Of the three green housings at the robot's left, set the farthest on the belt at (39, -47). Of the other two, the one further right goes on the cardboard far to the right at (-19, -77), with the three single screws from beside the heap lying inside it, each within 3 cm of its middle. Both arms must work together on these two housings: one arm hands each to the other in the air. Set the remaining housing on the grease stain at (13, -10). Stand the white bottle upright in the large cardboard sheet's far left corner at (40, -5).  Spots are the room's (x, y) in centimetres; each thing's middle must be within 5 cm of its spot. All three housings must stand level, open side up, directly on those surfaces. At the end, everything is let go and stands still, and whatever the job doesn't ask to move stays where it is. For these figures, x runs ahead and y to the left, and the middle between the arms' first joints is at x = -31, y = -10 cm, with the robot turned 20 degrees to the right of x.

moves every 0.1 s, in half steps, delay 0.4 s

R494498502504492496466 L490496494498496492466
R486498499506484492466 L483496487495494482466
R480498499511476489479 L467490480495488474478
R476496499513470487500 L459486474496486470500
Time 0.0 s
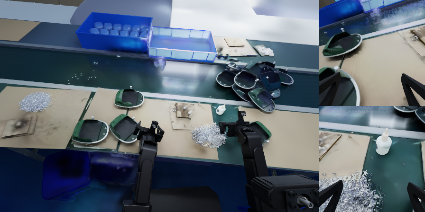C554 R605673347495561579600501506099e624672238 L496673342499536593595529490099e477670223

R474502495511466487500 L460492466494484466500
R474504495511466487500 L458498464494484466500
R478504495511468485500 L460496466494484466500
R476508495511468485500 L456498468492484466500
R474506497513466485500 L458498468494484466500
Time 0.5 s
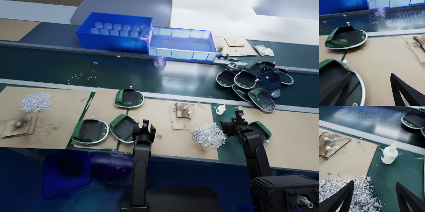C554 R600669349483552584596490526064e631670238 L488671339500540592600506498064e478670220

R476506499511466485500 L456502468494484468500
R478506501511468485500 L460506464492486466500
R478500505513468485500 L458506466492484466500
R478502503513468483500 L456504466494484466500
R480502503513468483500 L458504466494484466500
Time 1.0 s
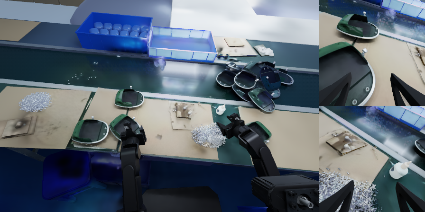C554 R594668348465545582582473550064e643665241 L477669333501544590596475512064e481670216

R482502503513468483500 L456506466492484468500
R480502503513470483500 L460506468494484466500
R480504503513470485500 L459506472494484466500
R480502501513470485500 L459508476494484466500
R494508502505484488500 L475504489497492480500
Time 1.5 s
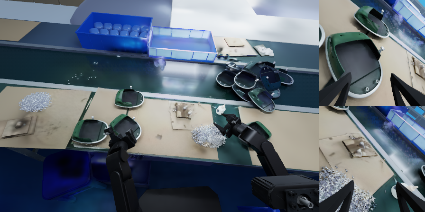C554 R588665349448539576563457565064e652660247 L466670327503548588583450525064e483670213

R502510502500496494500 L480506495497492482500
R500512498 L482512499497492476500
R500514498 L474512501497490478500
R500512498 L482514501497492480500
R500512498 L490512505499494484500
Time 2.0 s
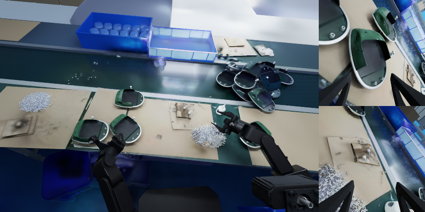C554 R584664349437537568544444570064e657654254 L457672321506552585563432537064e484670212

R500508498 L492512506499496486500
R502506498 L496512506499498486500
L492512506499496488500
L492512508499496488500
L496508508501498490500
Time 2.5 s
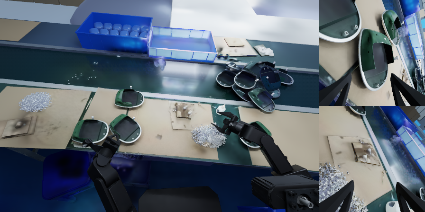C554 R583665349437538568543444571064e657654254 L452674320508553585550425542064e485671214

L502504506500500494500
L504500504
L504498504
L504498506
L504498506
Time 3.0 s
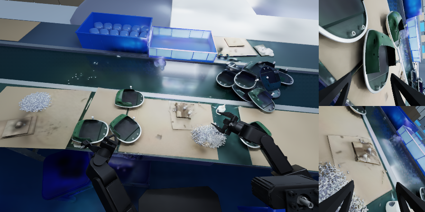C554 R584665349437538568543444571064e657654254 L450676320509553584544422545064e485671216

L504498504
L504500502
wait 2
L505512514500498498500
L505520528
L506528538498498498500
L508528536
L508524530498498500500
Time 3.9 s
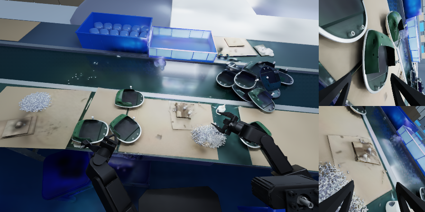C554 R584665349437538568543444571064e657654254 L450676321509553584543422545064e485671217

L507520518
L505516514
L503512514
L503512516
L503510516
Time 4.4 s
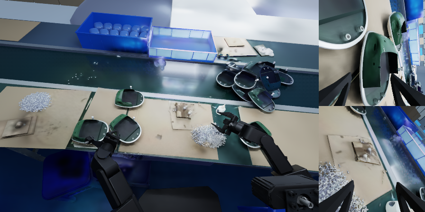C554 R584665349437538568543444571064e657654254 L451681328509553584540420546064e486672223

L503512514
L501512512
L503508510
L502504504
hold
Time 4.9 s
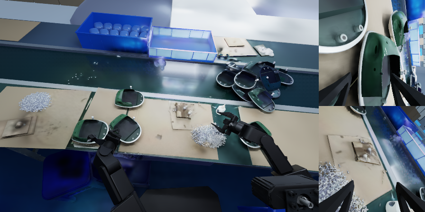C554 R584665349437538568543444571064e657654254 L452684332509553584540420546064e486672225

hold
hold
L500502500498500504462
L500502500500500502462
L502500502500500500475
L500500500500500500489
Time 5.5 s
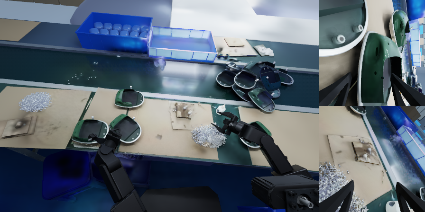C554 R584665349437538568543444571064e657654254 L452685333509553584540421546064e486672226

L500498500500500500489
L500500500500500500489
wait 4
R492498502504490496500 L504476498
R486494501508482492500 L508454494
R484492505511476489500 L528438499502510502490
R482486509515472487500 L548428510506520504490
R488492507510482491500 L533448512506514506490
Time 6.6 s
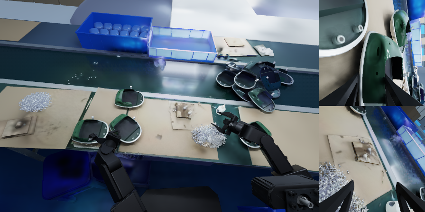C554 R583665349435537567541443572064e658653256 L452685333508554584539421547039e486672227

R488492505510480491500 L535464516506516504490
R480494501513472487500 L551476519504524502490
R478488507515468485500 L567476523504532502490
R477482511517468487500 L565474525504532504490
R478490507517468485500 L561476525504530504490
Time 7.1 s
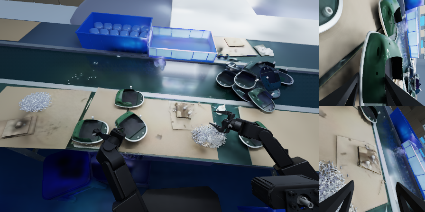C554 R578664349426537556520433571064e661648264 L461677333518555582543421543039e485672228

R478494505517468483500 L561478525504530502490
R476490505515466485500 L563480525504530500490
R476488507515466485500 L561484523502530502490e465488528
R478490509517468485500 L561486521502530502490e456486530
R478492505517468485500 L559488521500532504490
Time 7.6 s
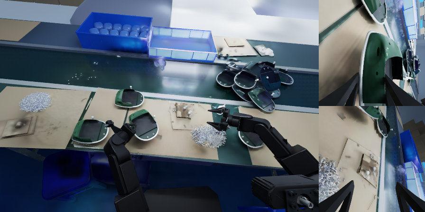C554 R573662349418540540493423563064e662641274 L477673338537554576553421530039e483672232

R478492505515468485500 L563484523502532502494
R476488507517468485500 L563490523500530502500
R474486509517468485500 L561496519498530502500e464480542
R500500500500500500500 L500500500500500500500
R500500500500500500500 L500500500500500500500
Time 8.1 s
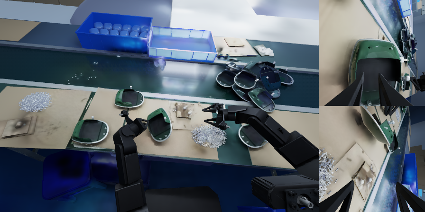C554 R566660349414548520464418545064e661632286 L495669343556552564559421513024e478670239

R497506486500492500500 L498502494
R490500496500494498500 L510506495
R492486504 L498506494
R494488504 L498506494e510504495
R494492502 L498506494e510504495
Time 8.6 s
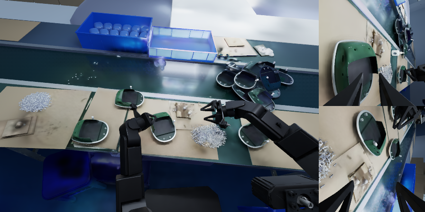C554 R565661349416554511452419533064e660626291 L504667347564551557560420504026e475668245

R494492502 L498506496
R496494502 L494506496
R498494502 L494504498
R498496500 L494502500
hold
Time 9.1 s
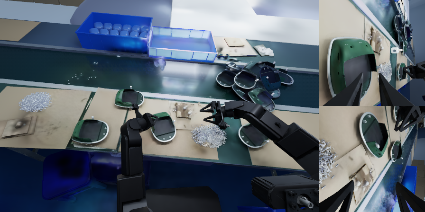C554 R565660349416554511452419532064e660626292 L505667346566550556559419503026e475668246

hold
hold
hold
L494508492498498500539
L487514483498494500539
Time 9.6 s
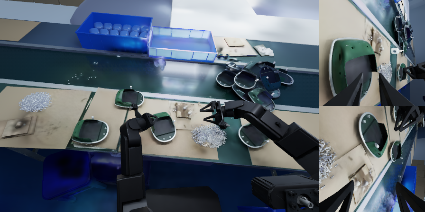C554 R565659349416554511452418532064e660626292 L504667346565551557559420504026e476668245

L477528471498490502527
L474536459496488502507e479500441
L476530459496488502500e477498443
L478520463498494502500
L483514471500494502500
L491508480
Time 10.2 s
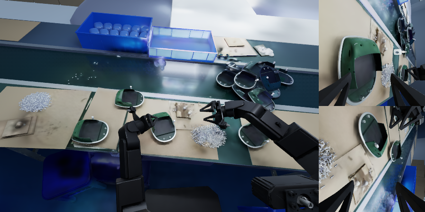C554 R565659349416553511452418533064e660626292 L501672343561552560559420509064e475669241

L491506482500496500500
L491504486
L491506484500496502500
L493508484
L495504484502498500500
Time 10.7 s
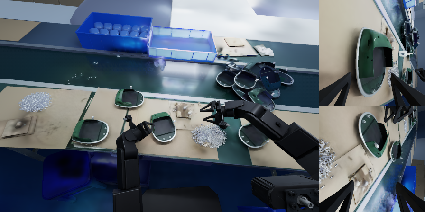C554 R565659349416553511452418533064e660626292 L497676338557554562559420514064e474669232

L491506484500496500500
L493506486
L499500490
L500496494
L500496494
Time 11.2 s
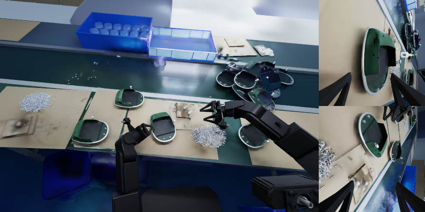C554 R565659349416553511452418533064e660626292 L495678335555554563559421516064e474669229

L500496494
L500498494
L500498496
hold
hold
hold
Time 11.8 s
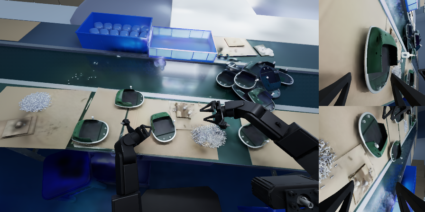C554 R565659349416553511452418533064e660626292 L494679334555554564559421516064e474669228

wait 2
L507508512
L515514525502498500500
L524518535
L528522535
L532512540
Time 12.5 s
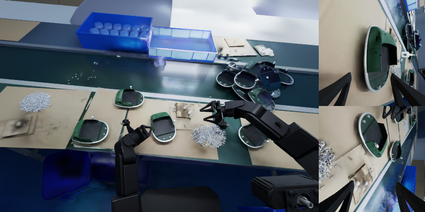C554 R565659349416553511452418533064e660626292 L494678334555554564559421516064e474669228

L524506533
L521508527
L521508525
L523506527
L523502527
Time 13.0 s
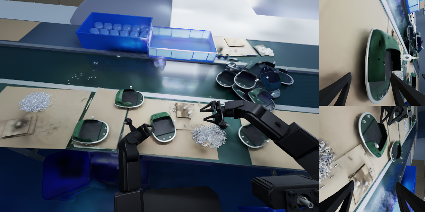C554 R565659349416553511452418533064e660626292 L497682339554554565559421517064e476670231

L519502525
L519504525
L519502523
L517498519
L515496517
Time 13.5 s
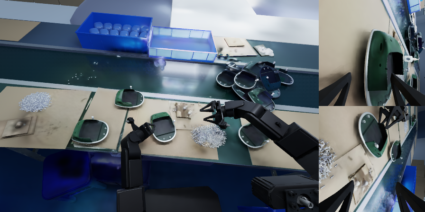C554 R565659349416553511452418533064e660626292 L499685341554554565559421517064e477670233

L513496515
L513494515
L513494515
L513494515
L509494512
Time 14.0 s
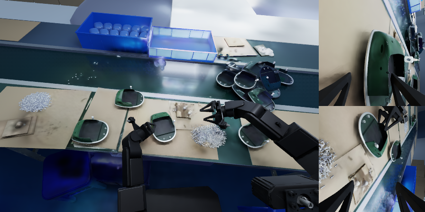C554 R565659349416553511452418533064e660626292 L499686342554554565559421517064e477670234

L504500506
hold
hold
hold
hold
L500498500500498502462
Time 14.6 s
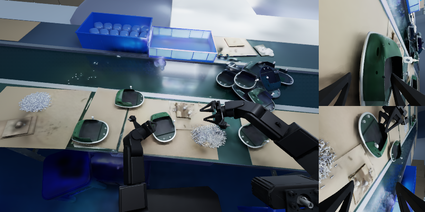C554 R565659349416553511452418533064e660626292 L501685344554554565559421516064e478670236

L500500500500498502462
L502496500502500500475
L500498500500500500489
L498498500500500500489
L500498500500500500489
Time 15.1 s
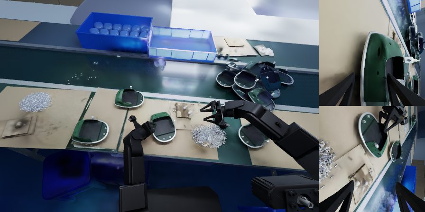C554 R565659349416553511452418533064e660626292 L501686344553554565560421517045e478670236

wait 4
R496498502504494498500 L500480500
R492498502506488494500 L500460500
R488494507512482491500 L514434507504510500490
R480496505512478491500 L527416517508520502490
R484502503506486492500 L521434519510516503490
R484504503508484490500 L521454519508520502490
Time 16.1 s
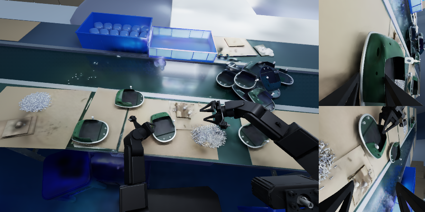C554 R565658349416554509451418529064e660625293 L501685343553556563559421520038e478670238

R484504503511478489500 L533474512502528502490
R484500507508486492500 L525480515502520502490
R486498507508488494500 L521480519502518500490e470480539
R490504503506486492500 L521486511500522500490e462478534
R488504505506486490500 L519490513502522504490
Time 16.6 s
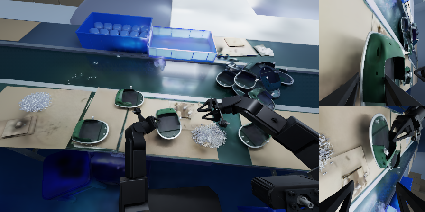C554 R561657349419559499441420513064e657620298 L510672346565554554561421506038e476668245

R488500505506490494500 L511488513502512500490
R496504504 L512494509500510500490
R502510502 L512494507500510500490e471480523
R502508502 L512490509500510500490e465476524
R500506502 L500492508500510506490
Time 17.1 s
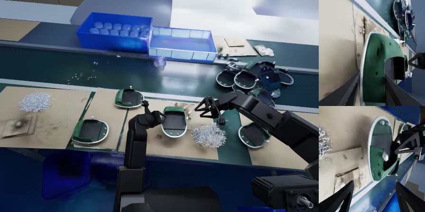C554 R558655350422562494438422502064e654617303 L516668349572553544561421495038e471664253

R500506502 L502490508500508502490
R500504502 L508492508500508500490
L508492506502508500490e475480519
L502494506e475482513
L490498503
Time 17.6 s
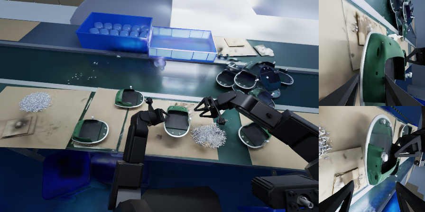C554 R558656350422563494437422502064e653616303 L520667350576553538561421490038e467661258

L490498503
L492498504
L492498504
L492498504
L492498504
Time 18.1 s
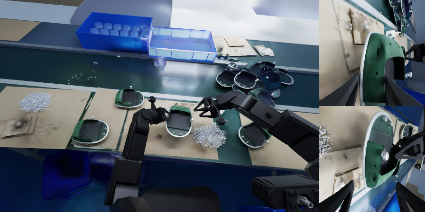C554 R558656350423563494437423501064e653616303 L523666350578553533560421487038e465659261

L492498504
L494498504
L496498504
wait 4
R490510496498502496500
R478520493498504492500
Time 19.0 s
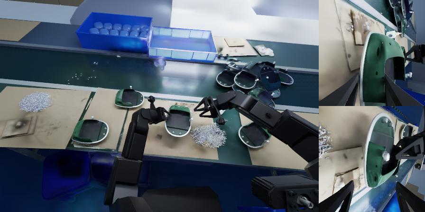C554 R558656350423563494437423501064e653616304 L522666351577553534560421487038e465659261

R469524488498502494500
R469522488498500496500
R476522491
R486518493
R492516496
R494518498
R490520494
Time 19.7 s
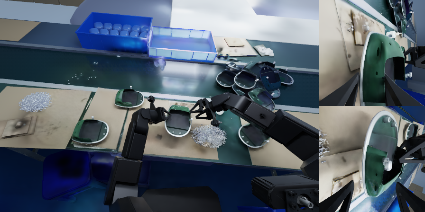C554 R553660349425566495433425503064e649618306 L522666351577553534560421487038e465659261

R488520493
R488522491
R490522494
R494518494
R498512494
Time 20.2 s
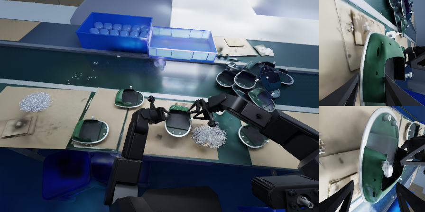C554 R550662350426567496433426503064e646619307 L522666351577553534560421487038e465659261

R502510496
R502510494
R502508494
R502510494
R502506496
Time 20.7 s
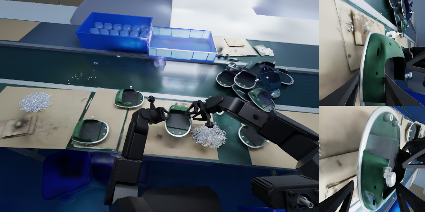C554 R548664349426567495433426503064e645620307 L522666351577553534560421487038e465659261

R502504498
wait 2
R502500500500502498461
R500500500500502498461
R498498498500500500475
R500496500500500502487
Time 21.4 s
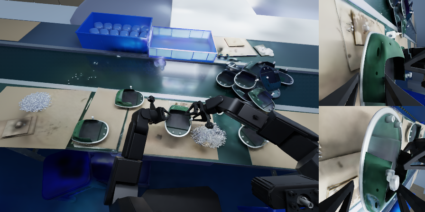C554 R548665349426567495433426503064e645620307 L522666351577553534560421487038e465659261

R500498500500500500488 L502502496
R498498500500500500488 L502502496
L502502498
R500496502 L502504498
L502502498
L502502498
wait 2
L502502498498500500527
L502502498498500500527
L502500498500500498521
hold
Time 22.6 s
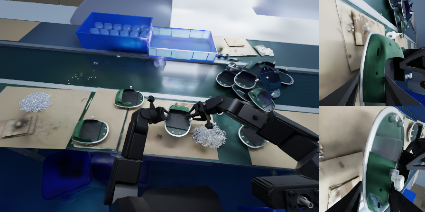C554 R548665349426567496432426504039e645621307 L521666351577553534560421487038e464658261

hold
hold
hold
L486492493
L475480489
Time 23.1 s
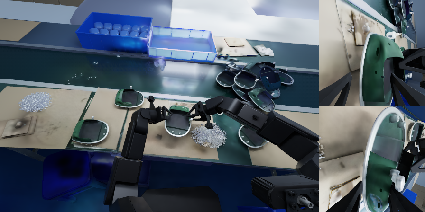C554 R548666349427568495432427505038e645621307 L521666351577553534560421487063e463658261

L455466484
L441460477e439470479
R518498495500506500490 L433472473500490502500e434472465
R534498492500512500490 L428490468498484506500
R553490479500518502490 L438506463496480500500
R569490479500524502490 L438512465496476496500
R571484474502522504490 L436514467496474498500
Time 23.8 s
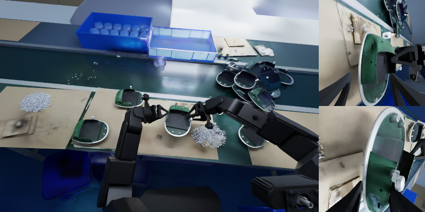C554 R549666349427568496432427505038e646621306 L513659349578551536558420488063e458656258

R565482473502522502490 L428514468496472500500e477498431
R565480473502522502490 L431510469498472498500e481498433
R563480475502522504490 L432514467496472498500
R567482475502524502490 L434514465496472498500
R569486475502524502490 L434514467496474498500
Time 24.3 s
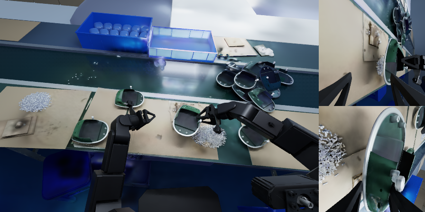C554 R563666346428568511434427518038e658622296 L497660343570553549559419503063e451655245

R567482473502522502490 L432512467496474498500
R569484475502522502490 L429512468496472500500
R567484475502524500490 L431512469496472498500
R569484477502524500490 L433512469496472498500
R567484475504522502490 L433514469496472498500
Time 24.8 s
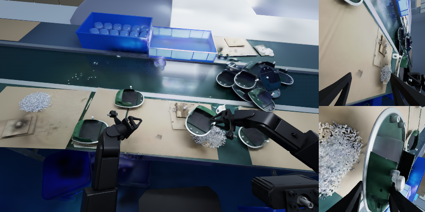C554 R582664341432568529441426533038e672622280 L479664336556552564553418521063e450656230

R569486477504524500490 L436514467496472498500
R571490476502524500490 L436514467496472496500e524512461
R567488475502522500490 L440516467496472496500e528514465
R571488478500524500490 L439518469496470496500
R571490478502524500490 L436518467496470498500
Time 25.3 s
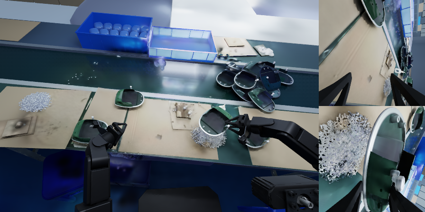C554 R598662337439567543449426544038e682618266 L462666330540554574547419534063e451656221

R571490478502524498490 L434518467496470498500
R571494476500524498490 L434522467494472496500
R569492477502524500490 L432524467492470496500
R569494477500524498490 L430524466492470498500
R571498476498522498490 L432528465494470498500
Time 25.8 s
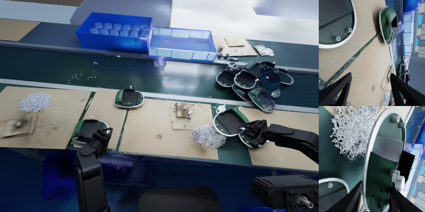C554 R618661332452566557462425555038e690608251 L445668324521554581532418547063e455658214

R569494477502522498490 L432530463494470496500
R575498478500524496490 L430532462492468494500
R573502476498524498490 L430528462492468496500
R577502480498524496490 L432524467494472496500
R579506478496524496490 L437522471494472496500
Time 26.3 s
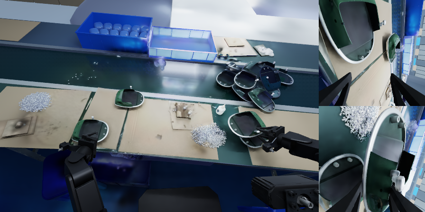C554 R634661328464565567475424560038e694593243 L430670318504555583520418554063e458659212

R581510476496524494490 L459518480496482498500e512508509
R582516472494524494490 L486508495500494498500
R580512472496526496490 L502502504
R581508476498526496490 L500500506
R581508474496524496490 L500500504
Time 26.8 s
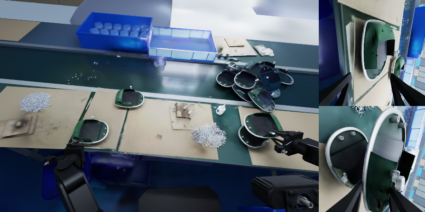C554 R652659323480563575491422562038e693571248 L413675310485561578503421562063e460660211

R581506478498526496490 L500500504
R581504480498526496490
R579504478498524498490
R581500482500524496490
R583496488502524494490
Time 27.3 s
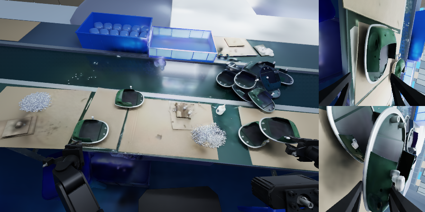C554 R671662317498564577506424564038e691562253 L414675310486560579503421561063e460661211

R581506488502524496490
R579512486502524496490
R552508495502514496490
R534520498502508498490
R526532499502508500490
